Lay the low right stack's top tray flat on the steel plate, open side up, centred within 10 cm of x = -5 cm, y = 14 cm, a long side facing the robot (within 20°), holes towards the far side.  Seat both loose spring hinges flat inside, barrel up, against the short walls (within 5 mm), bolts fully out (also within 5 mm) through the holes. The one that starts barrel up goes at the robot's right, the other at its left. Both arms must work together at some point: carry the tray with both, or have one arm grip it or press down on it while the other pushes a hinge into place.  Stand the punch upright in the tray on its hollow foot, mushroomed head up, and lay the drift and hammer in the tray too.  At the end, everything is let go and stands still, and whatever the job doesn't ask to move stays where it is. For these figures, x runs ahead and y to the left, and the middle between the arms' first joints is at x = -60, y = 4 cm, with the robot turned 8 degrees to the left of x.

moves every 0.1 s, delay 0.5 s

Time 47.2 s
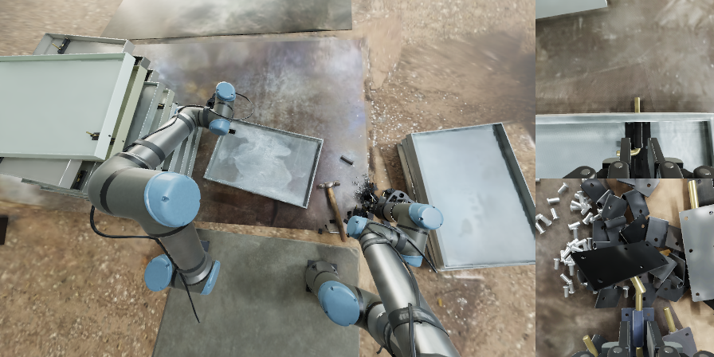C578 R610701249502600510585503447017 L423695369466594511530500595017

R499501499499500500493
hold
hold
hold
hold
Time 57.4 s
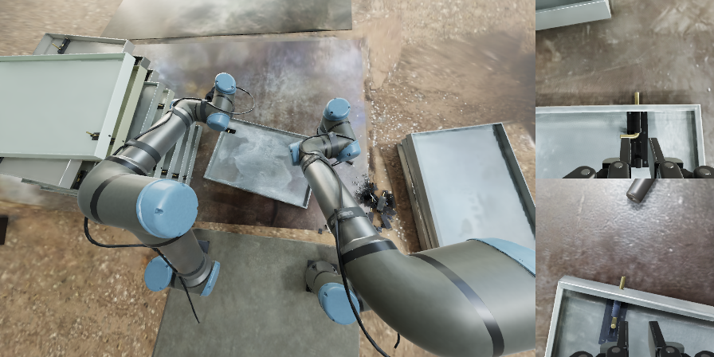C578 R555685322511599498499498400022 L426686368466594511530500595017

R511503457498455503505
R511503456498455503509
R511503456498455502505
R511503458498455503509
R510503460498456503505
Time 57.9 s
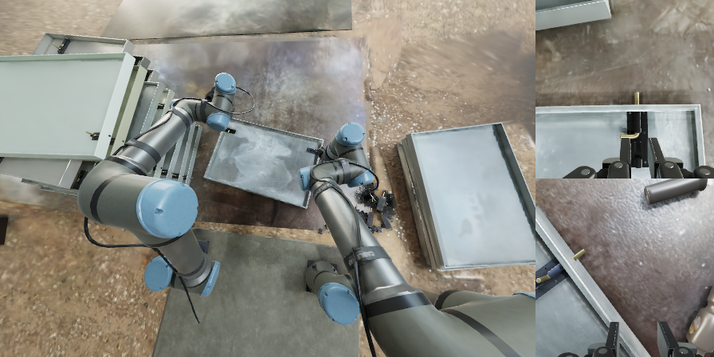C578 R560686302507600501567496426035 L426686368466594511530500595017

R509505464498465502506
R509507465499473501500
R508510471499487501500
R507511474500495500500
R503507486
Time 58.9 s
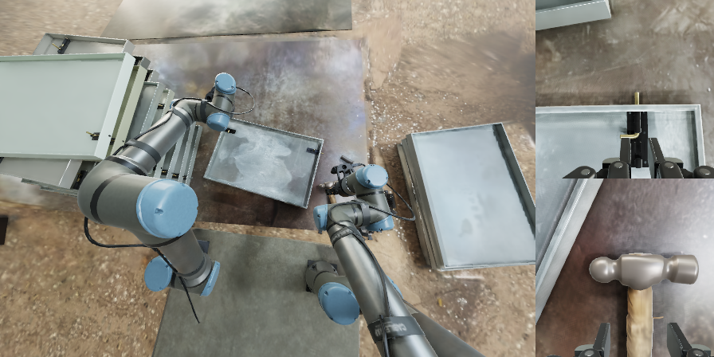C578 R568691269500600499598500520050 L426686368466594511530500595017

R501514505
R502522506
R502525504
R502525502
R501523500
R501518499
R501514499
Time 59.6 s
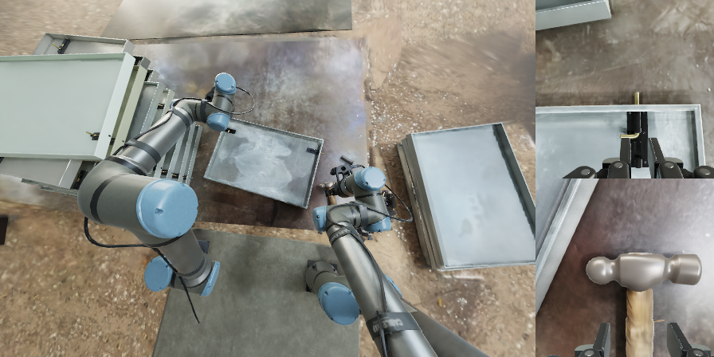C578 R569694270500600500598500519050 L426686368466594511530500595017

R501508499499501500460
R501504498499501500460
R500501499500501500460
R500501500500500501467
R500501500500500501471
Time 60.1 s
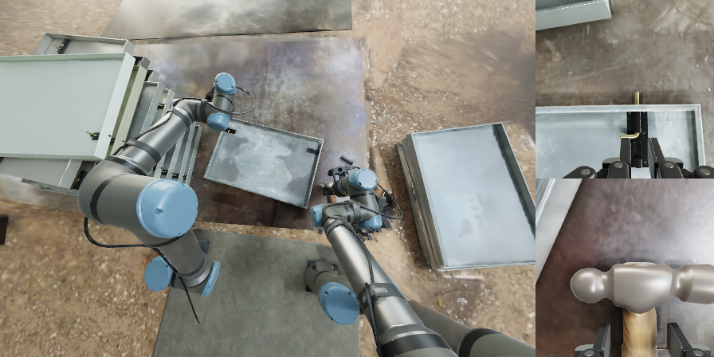C578 R569704271500600500598500519050 L426686368466594511530500595017

R500501499500500500471
R500501499500500500471
hold
hold
hold
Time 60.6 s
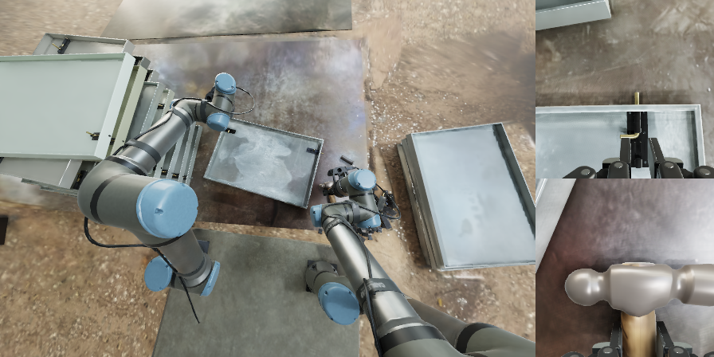C578 R569705271500600500598500519029 L426686368466594511530500595017

hold
R500490499
R500480499
R498464502
R496456506
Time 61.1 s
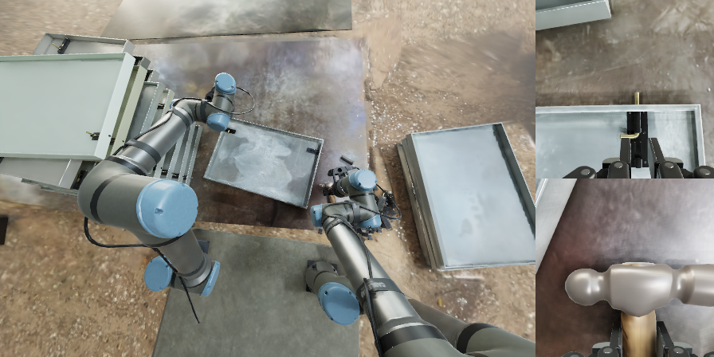C578 R569705271499600500598501519029 L426686368466594511530500595017

R485459516501501500490
R475469524501503500490
R458484538501504500490
R449493546501505500490
R441499552501505500490
R442499551500506500490
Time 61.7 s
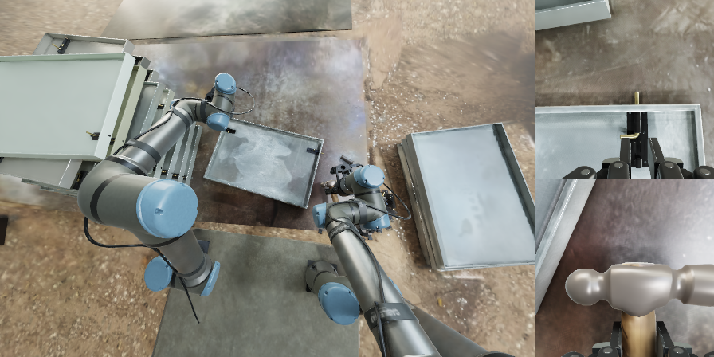C578 R568693271499600499598501518029 L426686368466594511530500595017

R442498551500505500490
R443498551500505500490
R442499551501505500490
R442499552501506500490
R442499551501506500490
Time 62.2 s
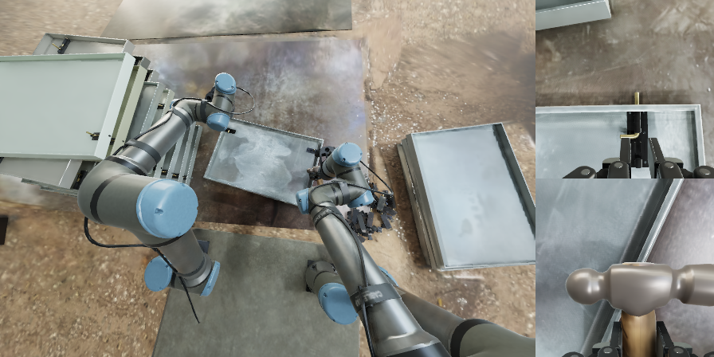C578 R548687289500600500599500511029 L426686368466594511530500595017

R442499551501506500490
R443500550501505500490
R444500550501505500490
R457508539500504500490
R469515528500503500490
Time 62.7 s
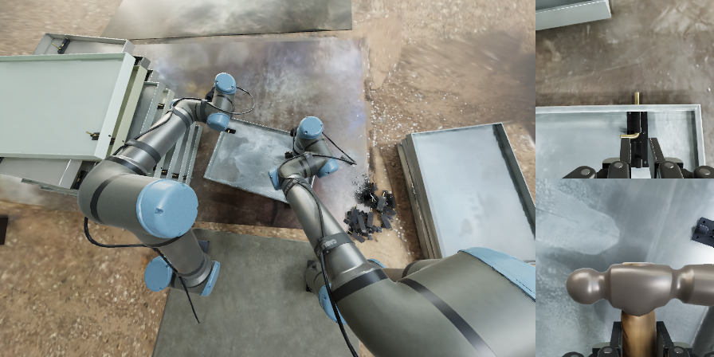C578 R521687313500600501600500503029 L426686368466594511530500595017

R484525514
R489529509
R496531504
R499530501
R500521500
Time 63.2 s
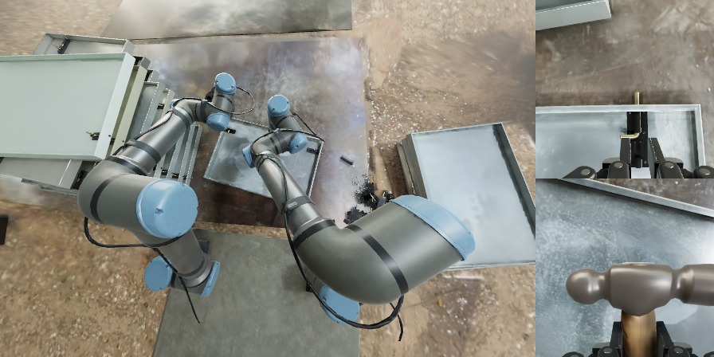C578 R498688334500600502600500495029 L426686368466594511530500595017

R500514500
R500505501
R500502500
hold
hold
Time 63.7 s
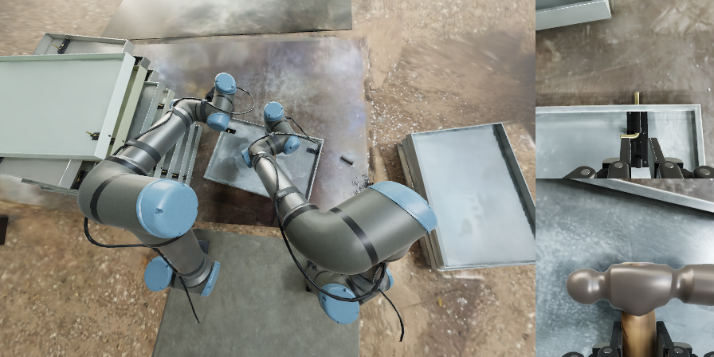C578 R495701337500600502600500494029 L426686368466594511530500595017

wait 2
R500499501500500500517
R500499501500500500517
R500499501500500500517
R500500500500500500513
R500491500
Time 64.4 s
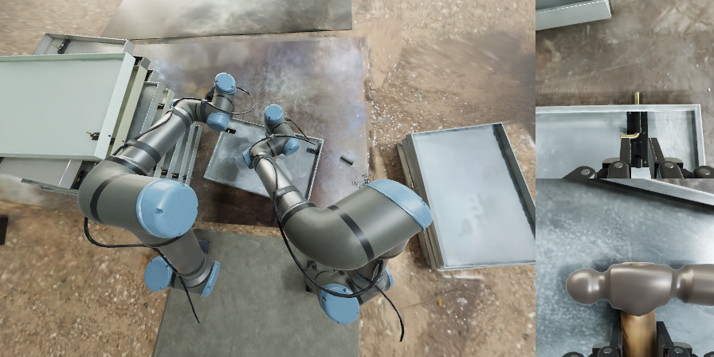C578 R495703337500600502600500494029 L426686368466594511530500595017

R500481500
R500466500
R500457500
R514459497499509503500
R527466494498517506500
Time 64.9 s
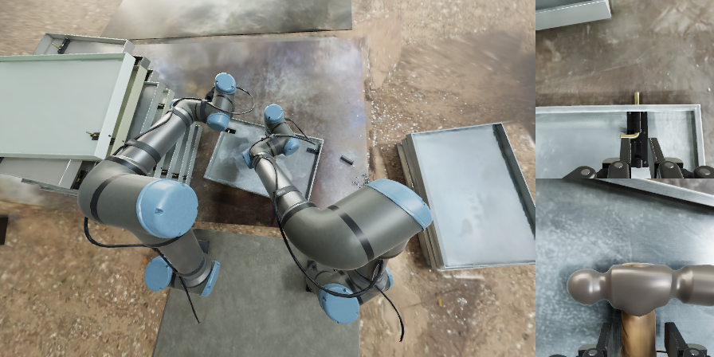C578 R495703337500600502600500494046 L426686368466594511530500595017

R552483488495532511500
R565494485493539514500
R576502483492545516500
R575501483493545515500
R575502483493546515500
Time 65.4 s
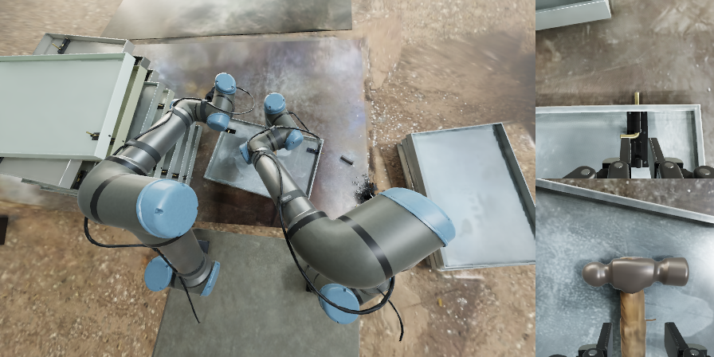C578 R497688337498600501599502488046 L426686368466594511530500595017

R575502483493546515500
R575502484492545516500
R575502484492545515500
R575502484492545515500
R575502483493545515500
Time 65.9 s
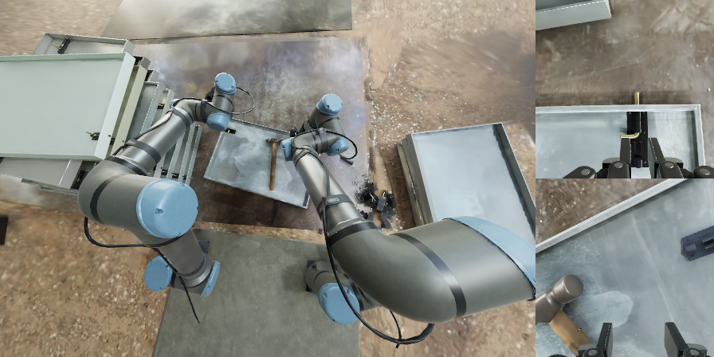C578 R527686330476597499570517431046 L426686368466594511530500595017

R575502484493545516500
R574502484493545515500
R564505486494537513500
R554509487495529510500
R539512491497515506500
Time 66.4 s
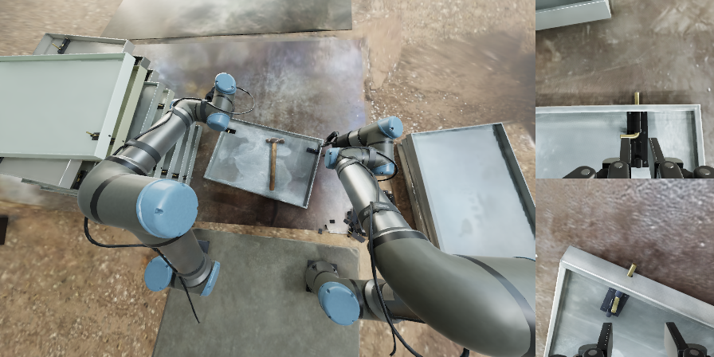C578 R562687322457589514501515401046 L426686368466594511530500595017

R531514492498506502500
R516509496
R507505498
hold
hold
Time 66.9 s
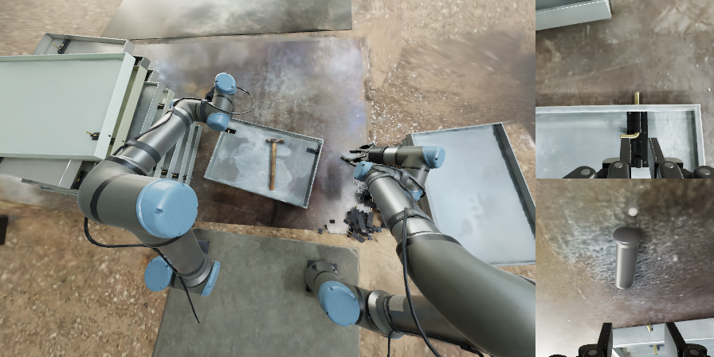C578 R592688316453582533444502417046 L426686368466594511530500595017

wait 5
R500508501
R500516501
R499523502
R498524501
R497523501
R497521500
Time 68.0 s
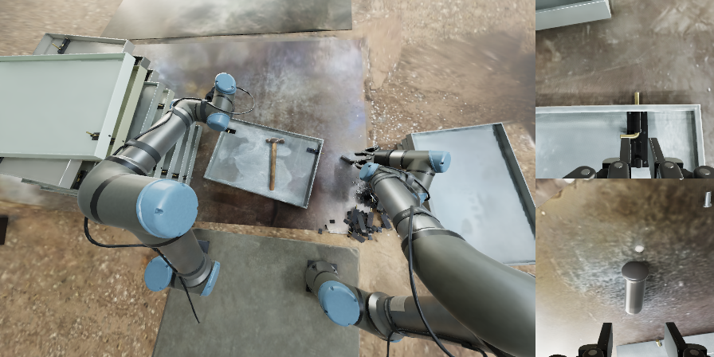C578 R597692315453582533442500419046 L426686368466594511530500595017

R498515500
R499511499
R499505499500499500460
R499502499500499500460
R499500499500499500460
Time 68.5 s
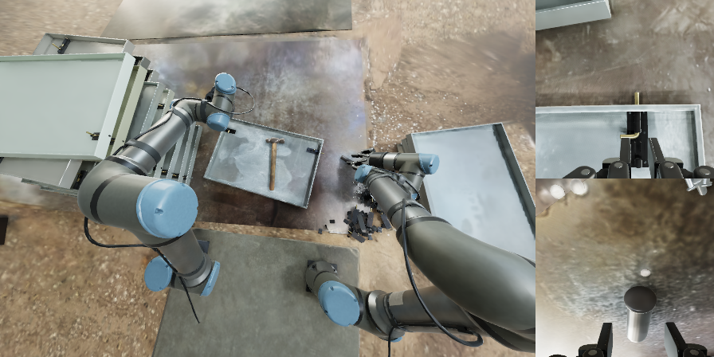C578 R597701316453582534442500419046 L426686368466594511530500595017

R500500500500500501470
R500500500500500500480
R500500500500500500480
R500500499499500500480
hold
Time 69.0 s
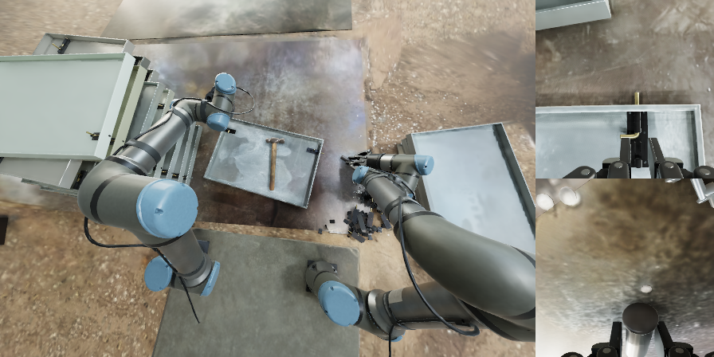C578 R597704316453582533442500418026 L426686368466594511530500595017

hold
hold
hold
R500491500
R500481500
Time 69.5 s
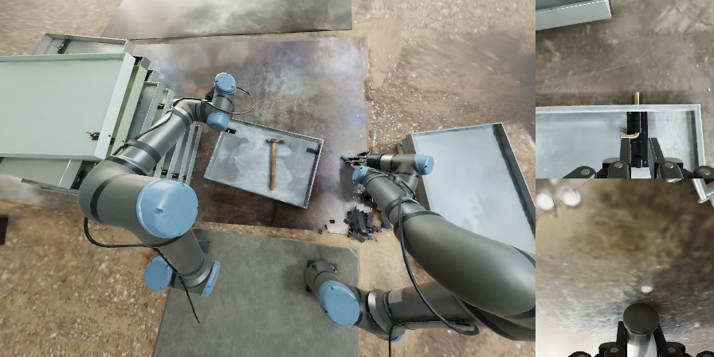C578 R597705316453582533442500418021 L426686368466594511530500595017

R495470500500499497490
R490465500500499495490
R473471499498494482490
R460479498496490471490
R447485498494487461490
R446485497494487460490
